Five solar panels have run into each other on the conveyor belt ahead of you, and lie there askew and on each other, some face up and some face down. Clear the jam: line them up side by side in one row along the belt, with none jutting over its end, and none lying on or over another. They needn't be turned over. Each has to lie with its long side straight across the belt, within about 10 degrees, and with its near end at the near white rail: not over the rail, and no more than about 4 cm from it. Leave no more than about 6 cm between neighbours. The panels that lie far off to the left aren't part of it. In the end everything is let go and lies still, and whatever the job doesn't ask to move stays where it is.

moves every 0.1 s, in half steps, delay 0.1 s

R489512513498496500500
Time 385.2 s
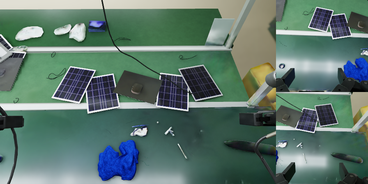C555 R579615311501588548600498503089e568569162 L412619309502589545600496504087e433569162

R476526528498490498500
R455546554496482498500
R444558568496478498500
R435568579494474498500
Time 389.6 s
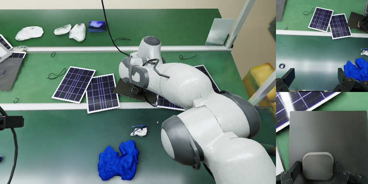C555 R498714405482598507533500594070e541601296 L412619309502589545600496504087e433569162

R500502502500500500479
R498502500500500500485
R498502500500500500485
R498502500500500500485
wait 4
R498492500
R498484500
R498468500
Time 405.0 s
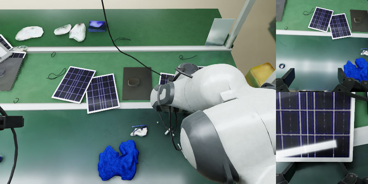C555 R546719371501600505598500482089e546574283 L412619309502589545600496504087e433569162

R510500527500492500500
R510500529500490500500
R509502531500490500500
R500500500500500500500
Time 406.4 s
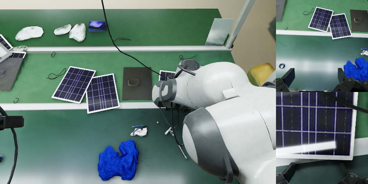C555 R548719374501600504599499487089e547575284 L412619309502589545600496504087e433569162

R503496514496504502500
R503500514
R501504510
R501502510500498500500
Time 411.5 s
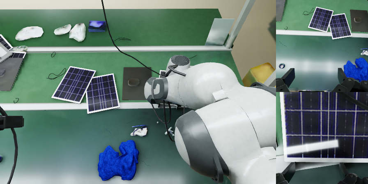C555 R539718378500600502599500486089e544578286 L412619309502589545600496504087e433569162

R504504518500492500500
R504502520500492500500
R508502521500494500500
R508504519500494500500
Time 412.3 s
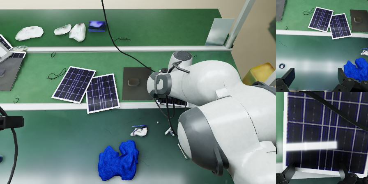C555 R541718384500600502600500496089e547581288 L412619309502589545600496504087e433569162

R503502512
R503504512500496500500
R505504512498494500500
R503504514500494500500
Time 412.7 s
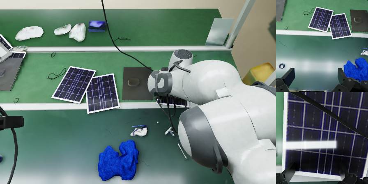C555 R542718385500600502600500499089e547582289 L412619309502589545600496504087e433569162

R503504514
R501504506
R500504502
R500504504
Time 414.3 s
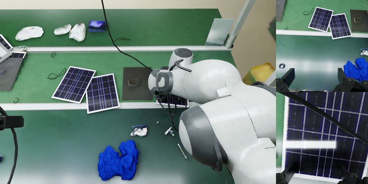C555 R542718387500600502600500501089e548582290 L412619309502589545600496504087e433569162

R506472500500480498500
R512480495500458496500
R514496497502448496500
R514498499504446496500
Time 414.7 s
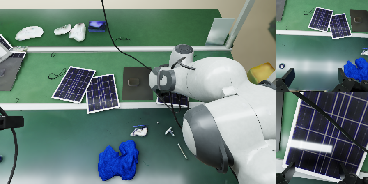C555 R544714388501600503597498526089e550580289 L412619309502589545600496504087e433569162

R516496499504446494500
R514494499502446494500
R514496499502446496500
R514498499502444496500
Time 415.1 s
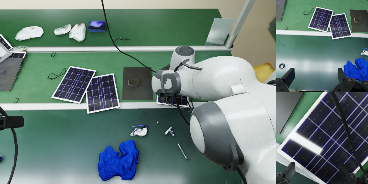C555 R547714388503600506578494562089e553579289 L412619309502589545600496504087e433569162

R516496497504444496500
R514496497504446496500
R514496499504446496500
R516496499502444494500
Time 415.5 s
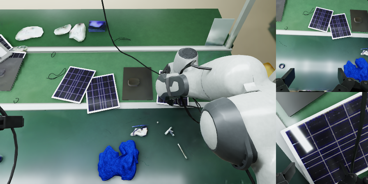C555 R550713388503599510546489588089e558577288 L412619309502589545600496504087e433569162

R514496499502444494500
R512496499502446496500
R508498499502470498500
R504498496502492500500
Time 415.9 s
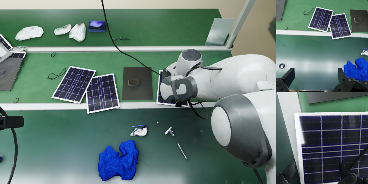C555 R553713389502599513513487598089e562576288 L412619309502589545600496504087e433569162

R498498498
R498498498
hold
hold
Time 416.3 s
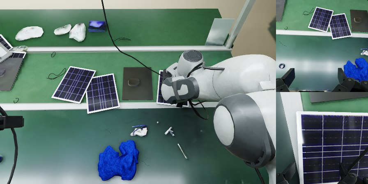C555 R552713388502599513513487598089e562577288 L412619309502589545600496504087e433569162

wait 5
R498508500
R498518500
R498516500
R500514504
R498510504
R498510506
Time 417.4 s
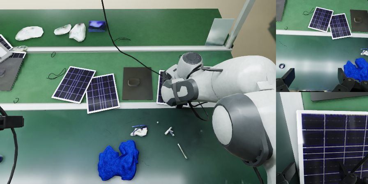C555 R552716388502599513513487598089e562578289 L412619309502589545600496504087e433569162

R499508508
R501502510
R501502510
R501504510
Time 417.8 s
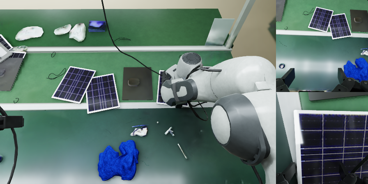C555 R552716389502599514513486598089e562579290 L412619309502589545600496504087e433569162

R501504510
R501502508500496500500
R501502508
R499502508
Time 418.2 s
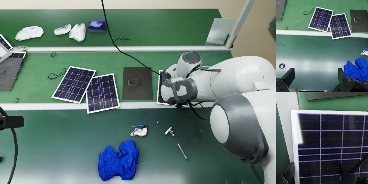C555 R552717390502599514511486598089e562579290 L412619309502589545600496504087e433569162

R499502508
R498500506
R500502504
hold
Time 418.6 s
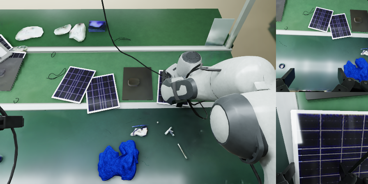C555 R553717391502599514511486598089e562580291 L412619309502589545600496504087e433569162

hold
hold
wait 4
R500500506500498500500
R501500510
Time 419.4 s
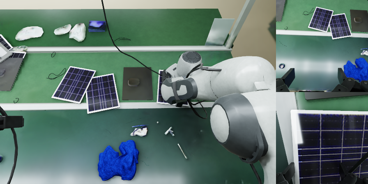C555 R552717391502599514511486598089e563580291 L412619309502589545600496504087e433569162

R501500514498496500500
R503500512
R501500512500496500500
R501500512502494500500
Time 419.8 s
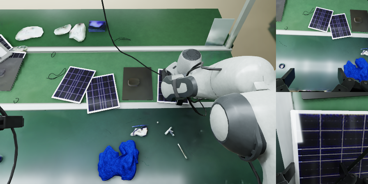C555 R553717394501599513508487599089e563582292 L412619309502589545600496504087e433569162

R501500512
R503500514500496500500
R501500514
R499500512500496500500
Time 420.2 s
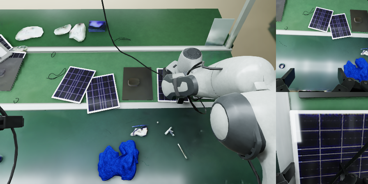C555 R553717396501599513505487599089e564583293 L412619309502589545600496504087e433569162

R499500512
R501500512500496500500
R503500514500496500500
R501500512500496502500
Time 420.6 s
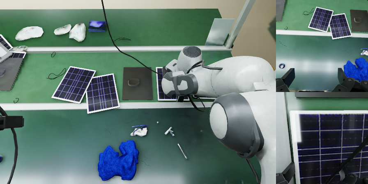C555 R553717399501599514502486599089e564585294 L412619309502589545600496504087e433569162

R501500512500496500500
R499500512500496500500
R497500508
hold
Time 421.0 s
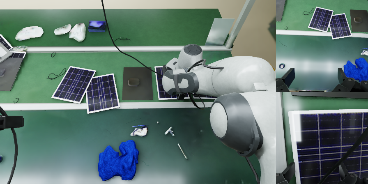C555 R554717401500599514500486599089e565586295 L412619309502589545600496504087e433569162

hold
hold
R500494494 L501514516498502500500
R499486488 L503528534496502502500
R499462484 L507550563492504503500
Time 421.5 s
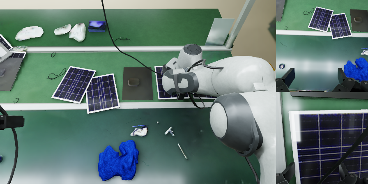C555 R554716401500599514500486599089e565585294 L412622312502590544600496504087e432565167

R499444484 L507560579492506503500
R498434480500516506500 L508570593490506503500
R496438472501534510500 L508576599488506505500
R495444467505546512500 L509578603488508505500
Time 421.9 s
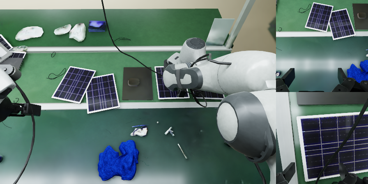C555 R553704398498599515512486598089e565576288 L414636329501593537600499499087e428551190

R493446465507552513500 L507576605488508505500
R493450463507554515500 L506576601490506505500
R495450463507554515500 L506576601490506505500
R495448463507554513500 L509576603488508505500
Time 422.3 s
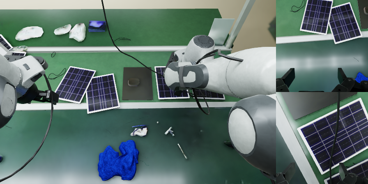C555 R552693392495598521551485585089e564566279 L416653349499596529600502494087e426544223

R493448463507554513500 L507578603488508505500
R491448465507554513500 L507576603488506505500
R495450465507554515500 L508578601488506505500
R495450465507554515500 L508576601488506505500
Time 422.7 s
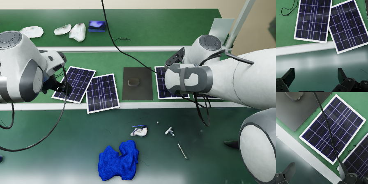C555 R550682386495596528581488557089e562558269 L418670369498598520599505488087e426550253

R495450463507554515500 L507576603488506505500
R495450463507554513500 L508576601488508505500
R495450463507554513500 L508576601488508505500
R495454467507550511500 L505576603488506505500
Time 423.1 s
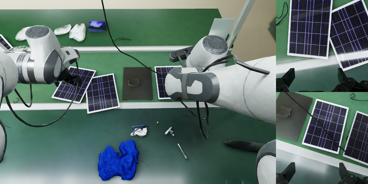C555 R548671379497594534598496520089e561551258 L419686389495599512598507482087e427565277

R497458470505544510500 L505576603488506505500
R501478482503524506500 L506568591488506505500
R503494492500506500500 L507558581490506505500
R504504498 L503538556492504503500
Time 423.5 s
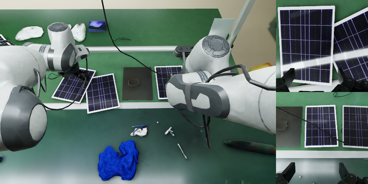C555 R548666375500593537600500501089e562548251 L421702407492600504597508477087e428586293

L500526542496502502500
L499510518
L500500506
hold
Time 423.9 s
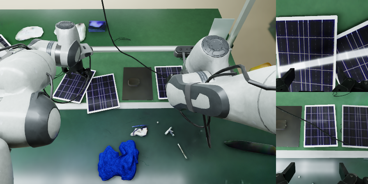C555 R548666376500593537600500501089e562548252 L421705412492600503597509476087e428597299

hold
hold
hold
hold
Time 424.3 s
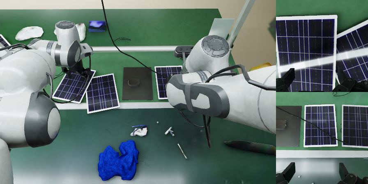C555 R548666375500593537600500501089e562548252 L421705412492600502597509476087e428598299

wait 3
L506524502
L510548505498502500500
L507562507
L501554510
L498528506
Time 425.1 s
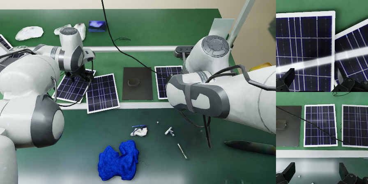C555 R548666375500593537600500501089e562548252 L422715412492600501597508475087e428603300

L498516504
L498510504
L496508504
L492502505502498500500
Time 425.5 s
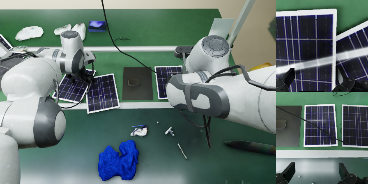C555 R548666375500593537600500501089e562548252 L422717412492600501597508475087e428605301

L487500509502496500500
L487500511500492502500
L489502511500490502500
L487504511500490502500
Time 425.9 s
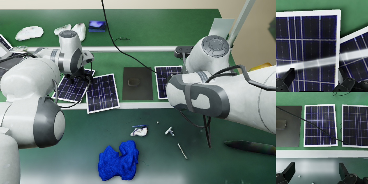C555 R548666375500593537600500501089e562548252 L420717414492600501598508480087e427607301

L485502509500490500500
L483500509500492500500
L485500511500492502500
L485504511500490502500
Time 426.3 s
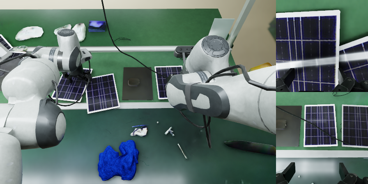C555 R548666375500593537600500501089e562548252 L417717415492600501599508486088e426610302

L487504511500490502500
L485502511500490502500
L485500509500490500500
L485500509500492500500
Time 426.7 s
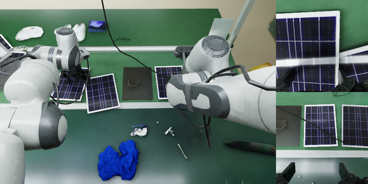C555 R548666375500593537600500501089e562548252 L415717417492600500599508493088e426615303

L483502507500492502500
L485502507500490502500
L487502509500490502500
L491502507
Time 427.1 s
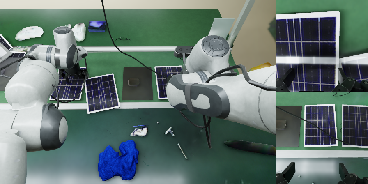C555 R548666375500593537600500501089e562548252 L413717418492600500600508500088e425618303

L496502504
hold
hold
hold
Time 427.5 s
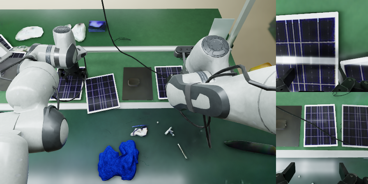C555 R548666375500593537600500501089e562548252 L412718419492600499600508500088e425620303

L504494500
L510486499
L514464497
L515446493
L524450478500520500500
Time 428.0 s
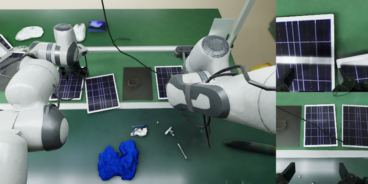C555 R548666375500593537600500501089e562548252 L414711419491600500600509500088e426613302

L535466461500540502500
L551490446502552502500
L553496440502554502500
L551500440502556500500
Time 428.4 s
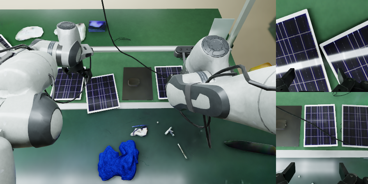C555 R548666375500593537600500501089e562548252 L424706410491600503594510466088e429594297

L549498440504556500500
L551498442504556500500
L551498440502556502500
L553496442502556502500
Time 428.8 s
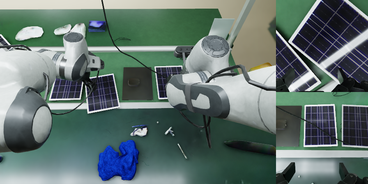C555 R548666375500593537600500501089e562548252 L434706398492599508571511431088e430580290

L553496442502556500500
L551496442502556500500
L549496442502556500500
L544496454504546500500
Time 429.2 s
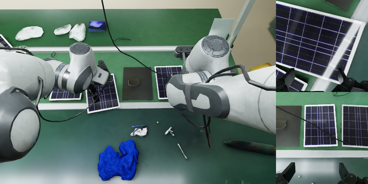C555 R548666375500593537600500501089e562548252 L445705386495599511537512408088e430572285

L535496461502538500500
L516498481502520500500
L504500494
hold
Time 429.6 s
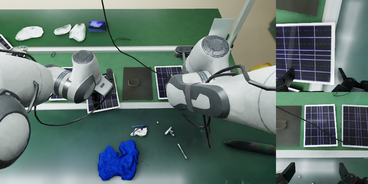C555 R548666375500593537600500501089e562548252 L450705381497599513522513403088e429569281

hold
hold
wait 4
L502524500
L504548500
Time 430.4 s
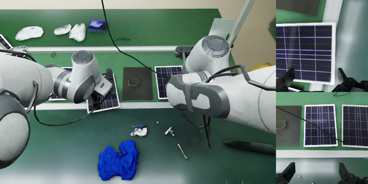C555 R548666375500593537600500501089e562548252 L450705381497599513522514403088e429570283

L504558502
L501550506
L500526506
L500518504
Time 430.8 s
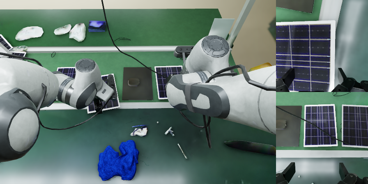C555 R548666375500593537600500501089e562548252 L451716381498599513522513403088e430574286

L500510506
L497504508
L497500512
L495500514500502502500
